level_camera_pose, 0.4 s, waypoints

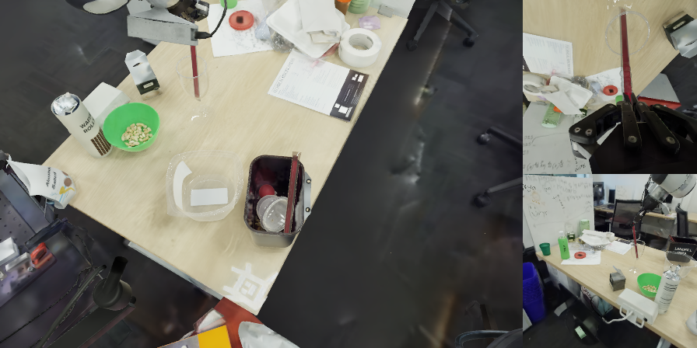R -162 536 684, 10 85 52, -98 -1 20, 6. Camera 845, 1 89 46, 100 -1 0
R459634421510585552402499520006

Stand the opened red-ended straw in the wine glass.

R459634421509584553402500518003
